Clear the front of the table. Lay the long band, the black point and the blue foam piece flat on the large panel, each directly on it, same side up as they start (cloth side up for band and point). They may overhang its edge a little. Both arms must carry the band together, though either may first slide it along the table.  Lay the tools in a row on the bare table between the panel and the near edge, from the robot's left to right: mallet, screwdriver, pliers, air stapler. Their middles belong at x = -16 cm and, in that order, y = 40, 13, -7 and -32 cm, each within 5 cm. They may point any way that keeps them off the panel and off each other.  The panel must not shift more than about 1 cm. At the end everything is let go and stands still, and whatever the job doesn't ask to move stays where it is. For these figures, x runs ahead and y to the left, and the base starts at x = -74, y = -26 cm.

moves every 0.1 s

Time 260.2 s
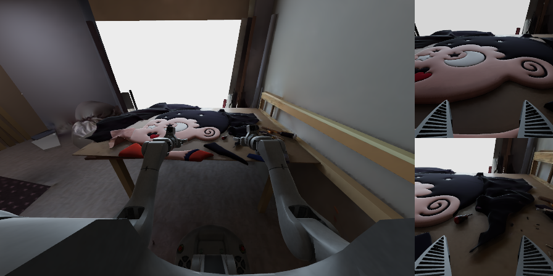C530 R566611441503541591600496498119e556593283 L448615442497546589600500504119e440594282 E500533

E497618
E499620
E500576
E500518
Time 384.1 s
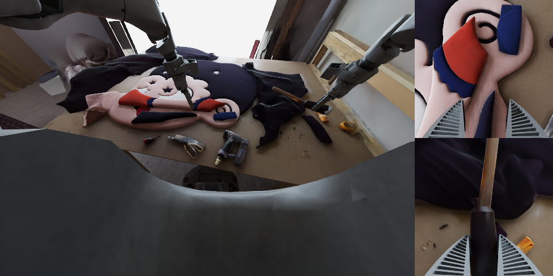C553 R644611386508596527569475567045e623506286 L474616398519598506526501403073e424492323 E500554

B499523509
B499523509
B500523509
B500523508
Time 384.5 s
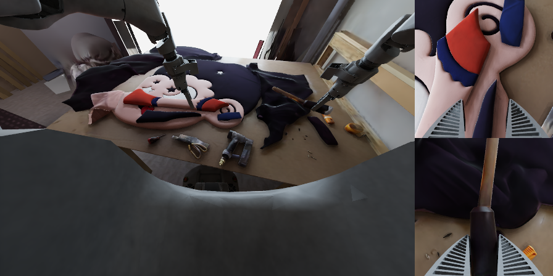C553 R646605384508596527569475568045e625500284 L476610395519598507526501404073e426486320 E500554

B500522508
B500522509
B500522509
B500522509
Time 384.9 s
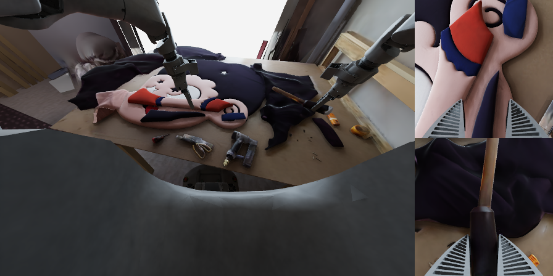C554 R651604384508596528569475568045e631499284 L481610394519598507527501404073e432485318 E500554

B500522509
B500522508
B500522508
B500522508
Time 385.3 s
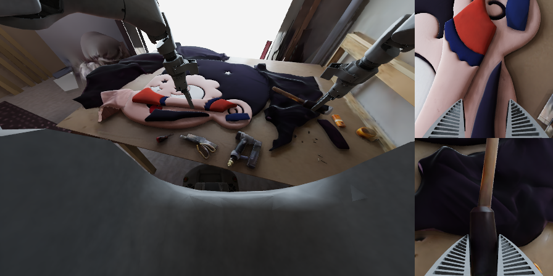C554 R642609385508596527569475568045e621504285 L472614396519598507526501403073e422490321 E500554

B500523509
B500523509
B500523509
B500523509
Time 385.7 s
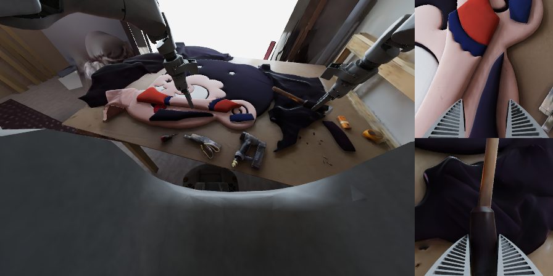C554 R653606382508596528569475568045e632501281 L483611392519598507527501404073e433486317 E500554

B500522508
B500522508
B500522508
B500522509
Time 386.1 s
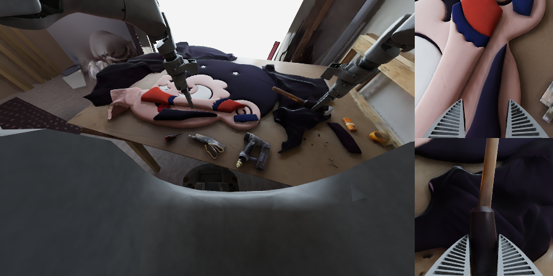C553 R646610386508596528569475568045e625505285 L476615395519598507527501404074e427490320 E500554

B500522509
B500523509
B500523509
B500523508
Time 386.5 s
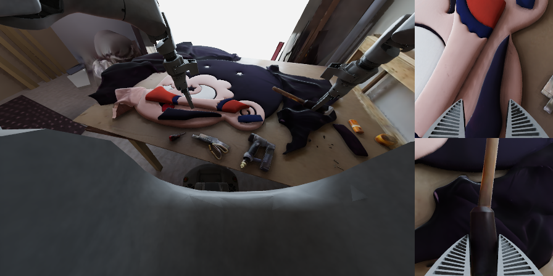C553 R650607387508596528568475569045e630502286 L480612396519598507527501404074e431488321 E500554

B500523508
B500522508
B500522509
B500522509
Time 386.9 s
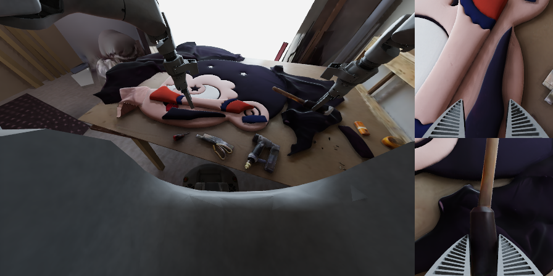C553 R651612386508596528569475568045e630507285 L481617396519598507527501404074e431493321 E500554

B500522509
B500522509
B500523508
B500523508
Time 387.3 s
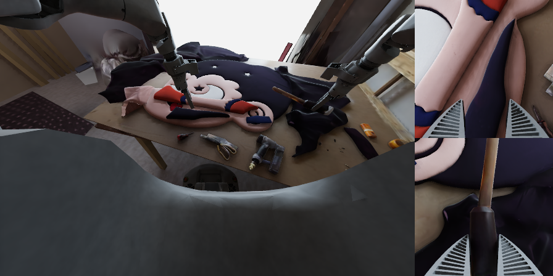C553 R648608388508596528569475568045e627503288 L478613398519598507527501404074e429489323 E500554

B500523508
B500523509
B500522509
B500522509
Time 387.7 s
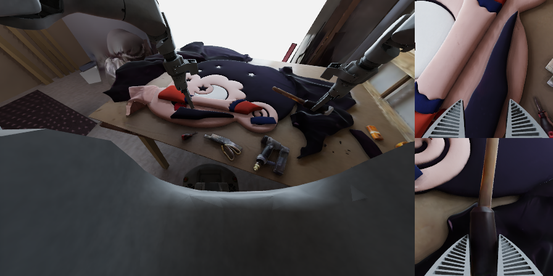C554 R649608385508596528569475568045e629502284 L479613394519598507527501404074e430488319 E500554

B500522509
B500522508
B500523508
B500523508
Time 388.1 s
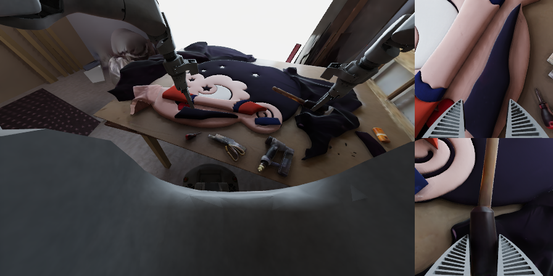C553 R652609386508596528569475568045e631504286 L481614396519598507527501404074e432490321 E500554

B500523509
B500523509
B500522509
B500522509
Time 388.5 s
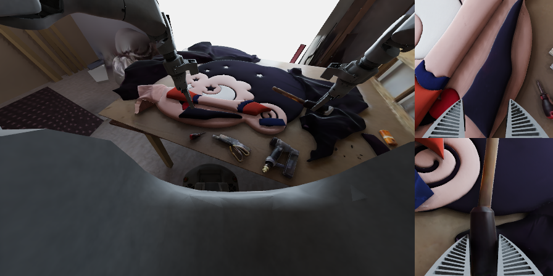C552 R650607386508596528569475568045e630502285 L480612396519598507527501404074e431488321 E500554

B500522509
B500522508
B500523508
B500523508
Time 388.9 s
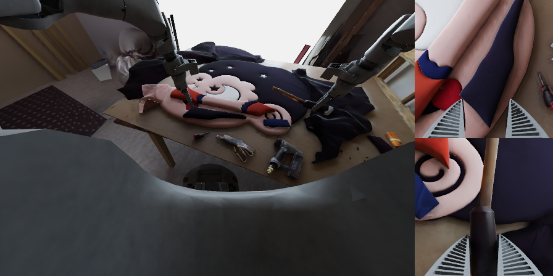C554 R650608383508596528569475568045e629503282 L480613393519598507527501404074e430489318 E500554

B500523508
B501523509
B501522509
B501522509
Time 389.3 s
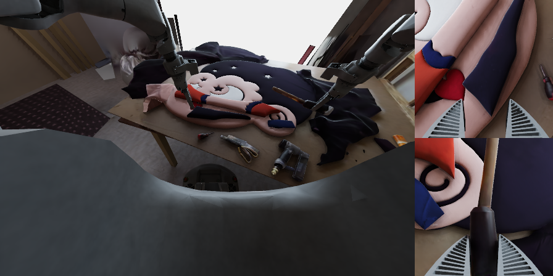C554 R648609386508596527570475567045e626504285 L478614397519598506526501403074e428489323 E500554

B500522509
B500522509
B500518506
B500513503
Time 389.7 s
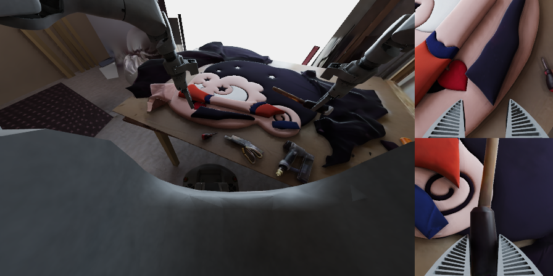C554 R648606380508596527569475568045e627500279 L478611391519598507526501403074e428486316 E500554

B500508501
B499505501
hold
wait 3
R485500499500498500490 L495500487499502502500
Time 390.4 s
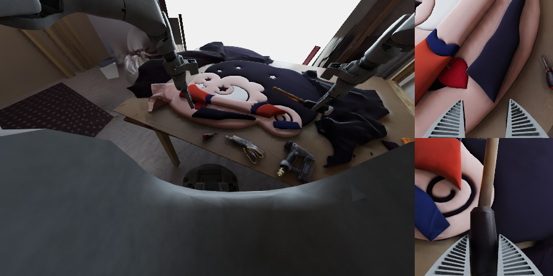C553 R649609385508596527568475569045e629503284 L479614393519598506526501404074e430489319 E500554

R470500498500497500490 L489500474499504503500
R477499499 L491499482500503502500
R476498499500498501490 L490498482501503502500
R469499499500497500490 L486499474500504503500
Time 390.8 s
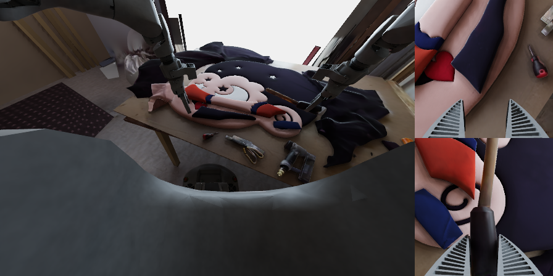C553 R639609384507596527566475571045e630502283 L476614383516599504521501402074e424486315 E500554

R462499500501497500490e500501499 L484498469500505503500
R475497502e501502499 L490497483501503502500
R477500498500498500490 L490497482500503502500
R469500498500497500490 L487499475500504503500
